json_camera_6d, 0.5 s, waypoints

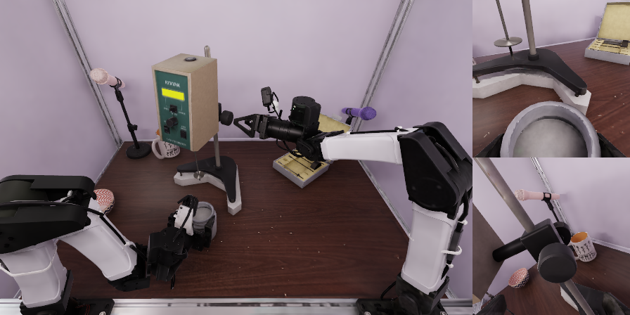R 22 -110 677, -90 -26 36, 41 -16 90, 84. L -105 170 648, 33 -45 83, 94 24 -25, 75. Camera 641, 0 -77 -63
{"right": {"position": [0.022, -0.110, 0.677], "rotation": [0.171, -0.952, -0.253, 0.409, -0.165, 0.898], "gripper": 0.084}, "left": {"position": [-0.105, 0.170, 0.648], "rotation": [0.087, -0.862, -0.499, 0.938, 0.239, -0.250], "gripper": 0.075}}

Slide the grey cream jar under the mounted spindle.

{"right": {"position": [0.022, -0.111, 0.677], "rotation": [0.172, -0.952, -0.254, 0.408, -0.166, 0.898], "gripper": 0.085}, "left": {"position": [-0.114, 0.124, 0.689], "rotation": [0.070, -0.854, -0.516, 0.935, 0.236, -0.264], "gripper": 0.064}}
